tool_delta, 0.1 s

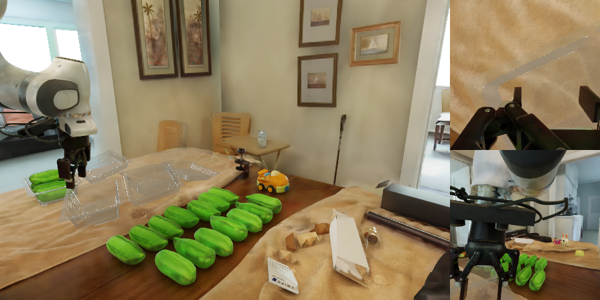R -443 300 779, -18 98 12, 0 -12 99, 66. Camera 435, 0 27 96, 100 2 0

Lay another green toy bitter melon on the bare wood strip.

R528540518505499487501
